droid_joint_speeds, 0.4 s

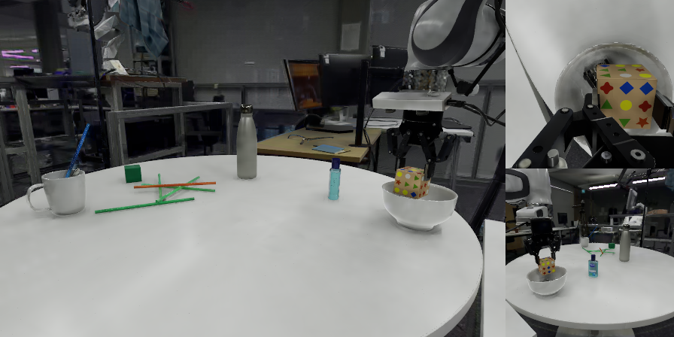R joints -30 -19 5 -167 6 148 76, 305 -143 123, 1 2 -100, 96 -27 0, 55. Camera 198 598 302, 57 -78 -24, -81 -59 0

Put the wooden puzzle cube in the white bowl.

[0.00, 0.10, 0.00, 0.00, -0.01, 0.10, -0.01, 0.83]
